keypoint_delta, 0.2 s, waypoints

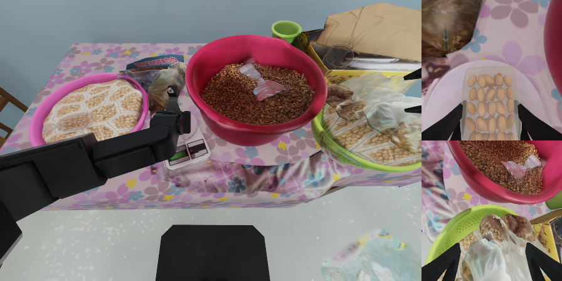R 417 247 262, -56 74 38, 16 -35 92, 70. L -107 480 367, 0 73 68, 100 1 -2, 50. Base. Camera 529, 1 86 51, 100 -1 0

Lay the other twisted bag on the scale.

R500500500499502496501498504 L501504500493501498503501498 B500500500
